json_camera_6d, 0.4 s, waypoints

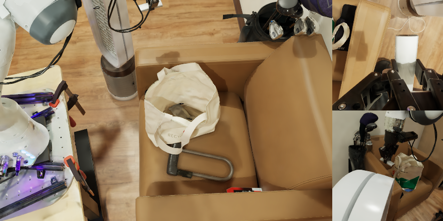R -60 -404 1202, 0 38 92, -34 -87 36, 30. Camera 1112, -1 -46 -89
{"arm": {"position": [-0.060, -0.404, 1.202], "rotation": [-0.941, 0.313, -0.128, -0.338, -0.869, 0.362], "gripper": 0.030}}

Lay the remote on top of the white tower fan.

{"arm": {"position": [-0.120, -0.495, 1.135], "rotation": [-0.882, 0.432, -0.189, -0.472, -0.796, 0.380], "gripper": 0.000}}
